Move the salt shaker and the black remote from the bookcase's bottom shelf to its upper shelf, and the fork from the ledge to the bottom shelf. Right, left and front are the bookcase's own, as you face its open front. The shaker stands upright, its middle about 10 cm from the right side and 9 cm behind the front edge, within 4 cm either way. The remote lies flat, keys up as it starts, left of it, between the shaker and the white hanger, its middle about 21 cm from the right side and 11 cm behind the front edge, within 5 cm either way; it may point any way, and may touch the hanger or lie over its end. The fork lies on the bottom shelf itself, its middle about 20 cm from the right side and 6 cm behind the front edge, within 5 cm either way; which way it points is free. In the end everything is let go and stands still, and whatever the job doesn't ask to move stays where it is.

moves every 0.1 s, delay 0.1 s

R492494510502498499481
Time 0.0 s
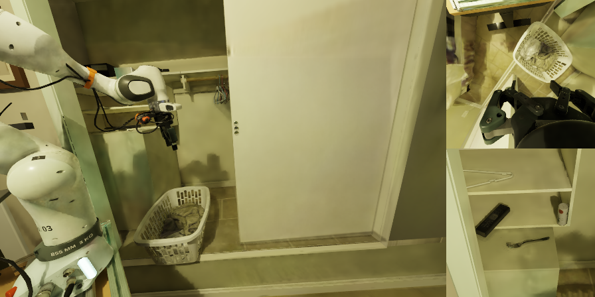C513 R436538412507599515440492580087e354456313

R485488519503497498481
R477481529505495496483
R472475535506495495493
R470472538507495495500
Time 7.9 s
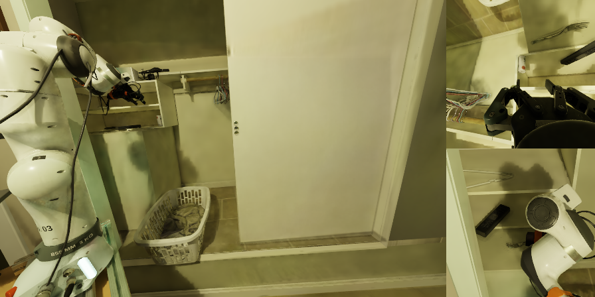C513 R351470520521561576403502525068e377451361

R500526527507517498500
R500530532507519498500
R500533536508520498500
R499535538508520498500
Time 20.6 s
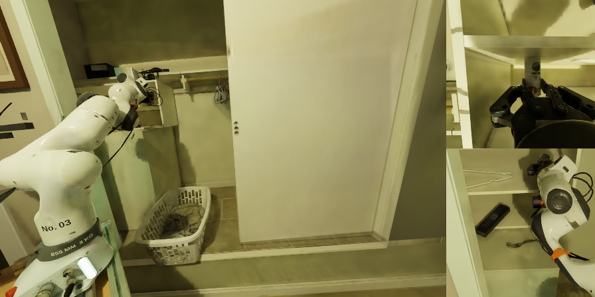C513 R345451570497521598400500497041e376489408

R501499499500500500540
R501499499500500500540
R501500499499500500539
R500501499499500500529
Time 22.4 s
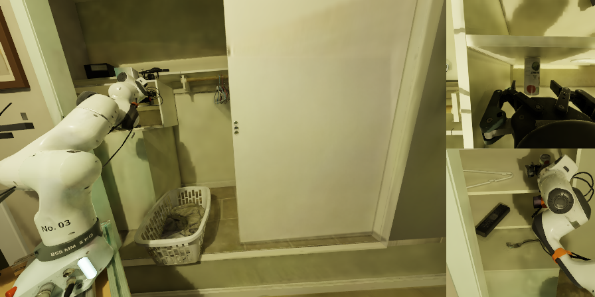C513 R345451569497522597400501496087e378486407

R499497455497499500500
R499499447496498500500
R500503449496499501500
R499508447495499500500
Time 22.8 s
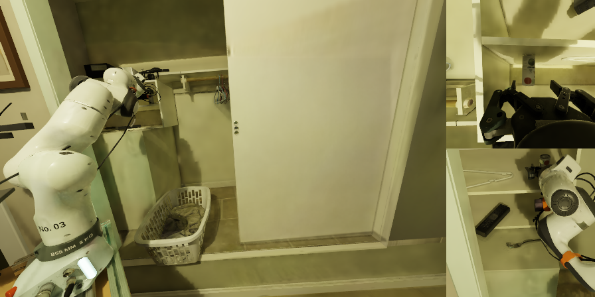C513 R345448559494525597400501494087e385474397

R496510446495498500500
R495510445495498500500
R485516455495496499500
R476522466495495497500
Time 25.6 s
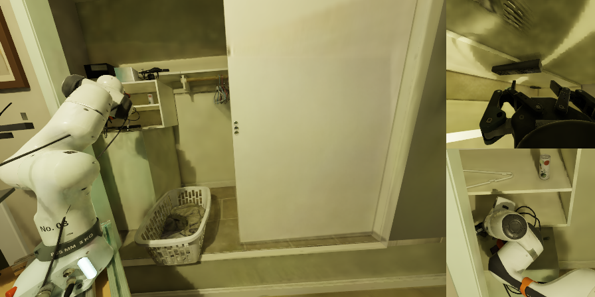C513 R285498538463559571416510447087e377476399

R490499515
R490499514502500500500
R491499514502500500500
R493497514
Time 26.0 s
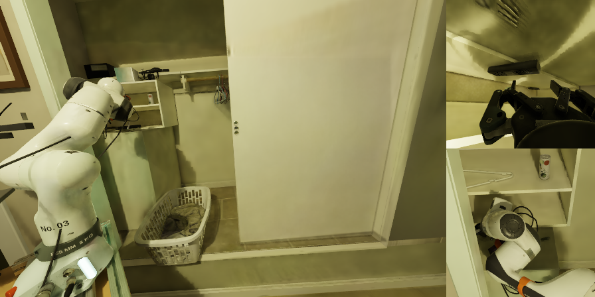C513 R282499539462560570417510446087e376478401

R496496514
R498495514
R499494513
R499494513
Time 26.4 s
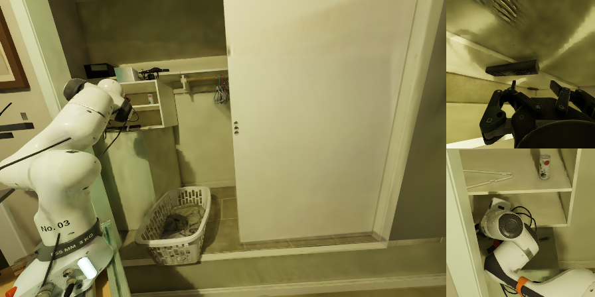C513 R282500539461560570417510445087e375479401

R499494512
R499494511
R500494510
R502494507
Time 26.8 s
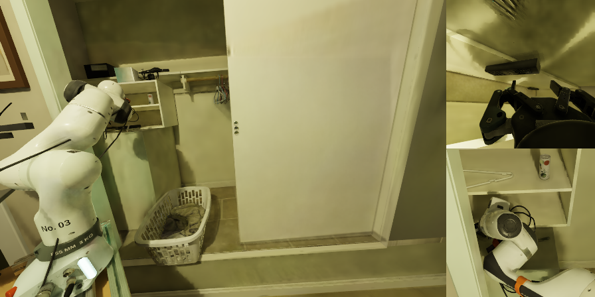C513 R281499541462560571417511445087e374480402

R502495504
R502497501
hold
hold
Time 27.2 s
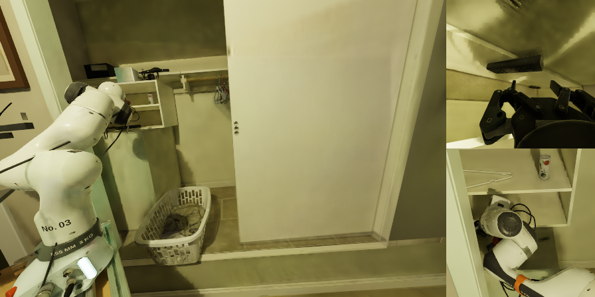C513 R281498543462558572416512446087e373481403

R500501498
R500501498
R500501498
R500501498
R500501498
R501501498
hold
hold
R501501498
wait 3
R502499499
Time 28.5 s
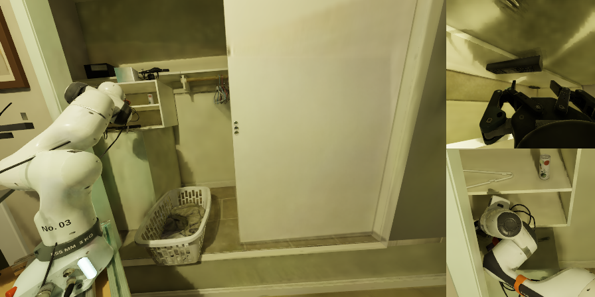C513 R281499542462559571416511446087e373481403

R502499499
R502498499
hold
hold
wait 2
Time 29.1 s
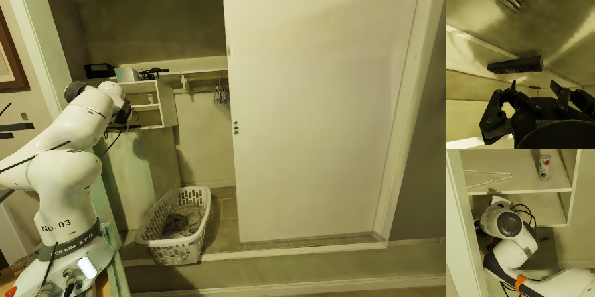C513 R282498542462559572416512447087e373481403

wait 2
R495508507503497498500
R491515513506495496500
R487524520508493494500
R482531525510491493500
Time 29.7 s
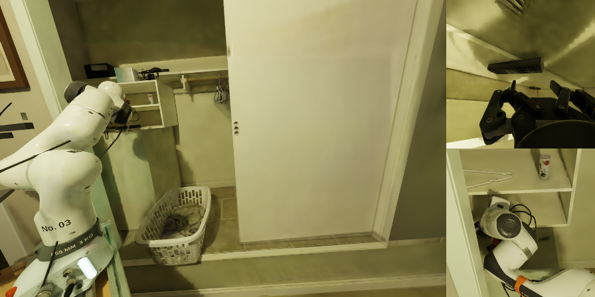C513 R282500543464559572417515446087e373481403

R486526525508493496500
R493517524507495498500
R505506519505502500500
R516499513504507500500
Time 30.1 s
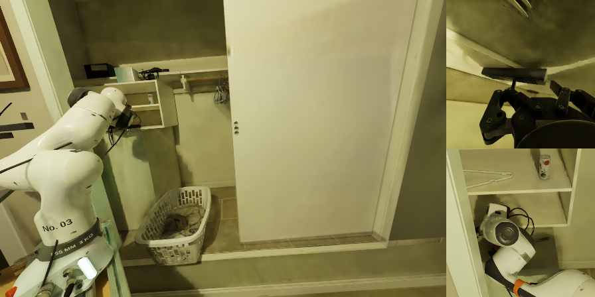C513 R281508546463557574420521444087e371485406

R522497507503513502500
R525496500502516502500
R526498494501519504500
R527500490500520506500
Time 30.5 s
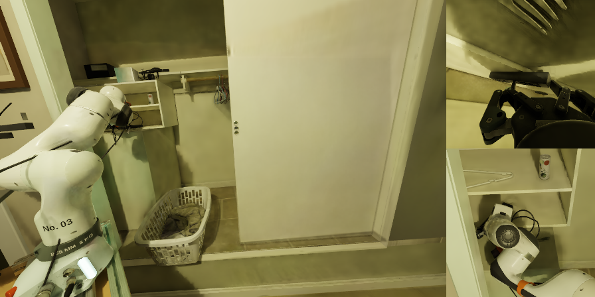C513 R288509549472556578413520455087e371483404

R527502488500521508500
R526504486499521509500
R516503488499515506500
R513504488499514507500
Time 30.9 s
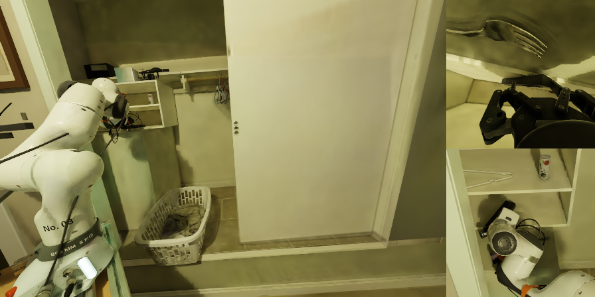C513 R297509547484554583404512474087e372477399

R511505489499513507500
R509505490499512506500
R504503489499515505500
R499501489499518505500
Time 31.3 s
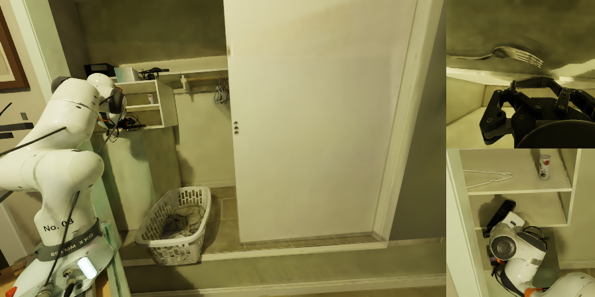C513 R302510545491554584401503487087e372473396

R493500493500515503500
R488499498500511501500
R488498504501508499500
R488498510501506499500
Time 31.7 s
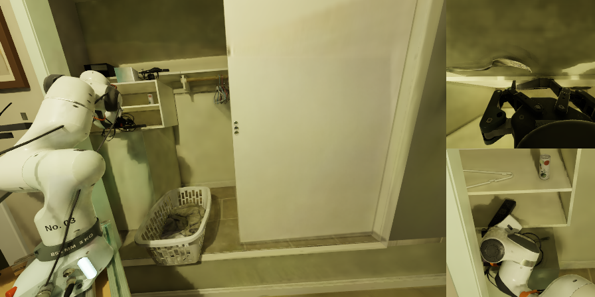C513 R303511543503555583400500504087e368471394

R487498511501504499500
R485500511
R485502510
R485504509
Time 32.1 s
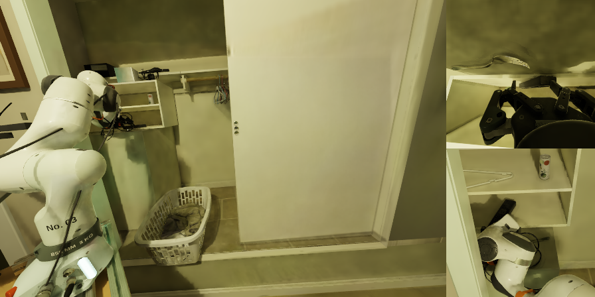C513 R303509543507555583400500508087e367472394

R485504508
R485504508
R487503507
R491499507
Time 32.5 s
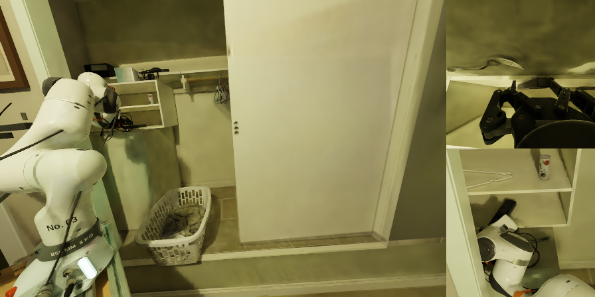C513 R301511544507555583400501508087e366473395

R497495506
R500493504
R502494501
R502497499
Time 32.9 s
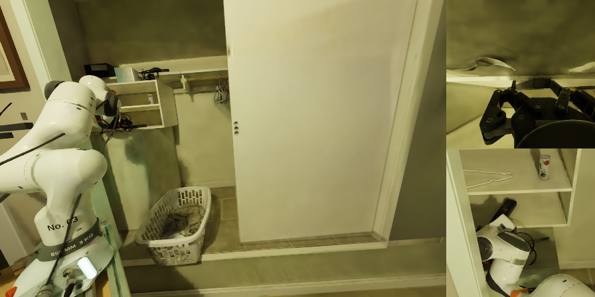C513 R299511546507554584400499508087e364476397

R501499498
R501501498
R501501498
R501501498
